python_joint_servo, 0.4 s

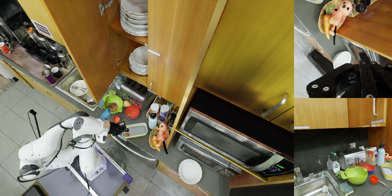R joints -36 -78 6 -155 4 118 82, 271 -151 498, 53 -39 -75, 71 -29 65, 1. Camera 65 -488 1566, 38 32 -87, 63 -77 0
arm.servo_j([-0.630, -1.364, 0.104, -2.702, 0.071, 2.065, 1.424])
arm.gripper.move(0.001)

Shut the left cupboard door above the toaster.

arm.servo_j([-0.516, -1.478, 0.282, -2.453, 0.205, 1.769, 1.506])
arm.gripper.move(0.000)
